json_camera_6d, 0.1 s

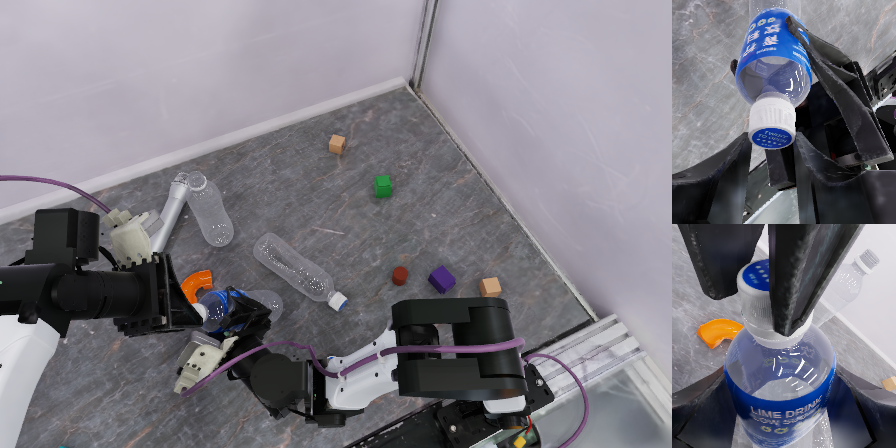R -186 132 727, -72 -60 34, 56 -80 -22, 57. L -215 135 658, 48 12 87, 87 -24 -44, 29. Camera 848, 0 -51 -86
{"right": {"position": [-0.186, 0.132, 0.727], "rotation": [-0.407, -0.034, -0.913, 0.559, -0.800, -0.219], "gripper": 0.057}, "left": {"position": [-0.215, 0.135, 0.658], "rotation": [-0.154, -0.963, 0.220, 0.866, -0.239, -0.439], "gripper": 0.029}}

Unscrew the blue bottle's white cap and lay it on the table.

{"right": {"position": [-0.186, 0.132, 0.726], "rotation": [-0.399, -0.036, -0.916, 0.561, -0.800, -0.213], "gripper": 0.050}, "left": {"position": [-0.215, 0.133, 0.657], "rotation": [-0.625, -0.650, 0.432, 0.616, -0.751, -0.240], "gripper": 0.023}}
